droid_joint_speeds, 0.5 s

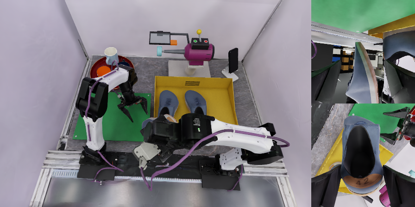R joints 90 89 104 -82 16 -47, 65 3 288, 26 39 -88, 64 62 46, 76. L joints -18 113 83 -86 28 -51, 210 124 115, -51 -33 -79, 62 -78 -7, 83. Camera -165 19 903, 50 2 -86, 7 -100 2

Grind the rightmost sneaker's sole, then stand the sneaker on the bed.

[-0.01, -0.02, -0.02, 0.02, -0.01, -0.01, 0.55, -0.01, 0.00, 0.01, 0.00, -0.01, 0.00, 0.00]
